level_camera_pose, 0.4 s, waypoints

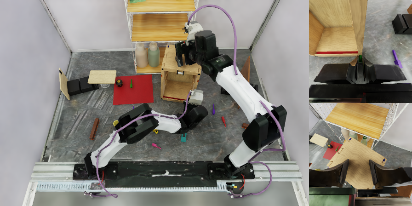R 113 666 625, -35 45 82, 92 0 40, 70. L 168 933 528, 18 32 93, 98 2 -20, 11. Camera 955, -2 87 50, 100 3 0
R528667406465545582592500540070 L542733382518532593598502480011

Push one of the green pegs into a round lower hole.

R528669405465549580591500540070 L542733382518532593598500481024
